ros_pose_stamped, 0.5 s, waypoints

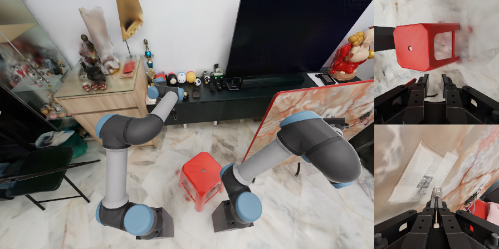R 379 -880 474, 66 -71 -26, -50 -67 56, 2. L 653 72 332, -41 -28 -87, 77 40 -50, 21. Camera -91 23 1173, 62 -4 -79, -9 -100 -3
right_pose: {position: {x: 0.3793, y: -0.8797, z: 0.4744}, orientation: {x: 0.788, y: -0.082, z: 0.461, w: 0.400}}
right_gripper: {position: 0.0022}
left_pose: {position: {x: 0.6533, y: 0.0723, z: 0.3323}, orientation: {x: -0.493, y: -0.831, z: 0.233, w: 0.111}}
left_gripper: {position: 0.0210}

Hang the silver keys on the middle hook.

right_pose: {position: {x: 0.3804, y: -0.8818, z: 0.4720}, orientation: {x: 0.789, y: -0.083, z: 0.460, w: 0.399}}
right_gripper: {position: 0.0000}
left_pose: {position: {x: 0.6533, y: 0.0722, z: 0.3323}, orientation: {x: -0.493, y: -0.831, z: 0.233, w: 0.111}}
left_gripper: {position: 0.0207}
